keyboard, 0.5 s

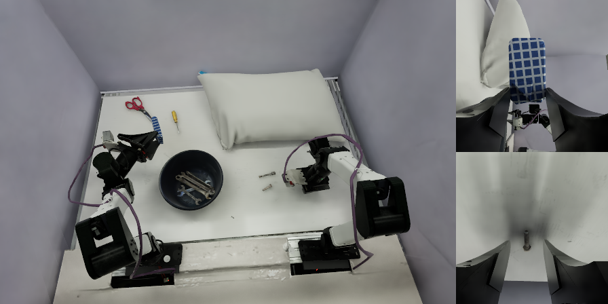R 332 948 365, -10 99 -1, -22 -1 97, 49. L -262 764 463, 39 5 92, 5 -100 4, 51. Camera 969, -1 88 47, 100 1 0

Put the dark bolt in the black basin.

L> x40
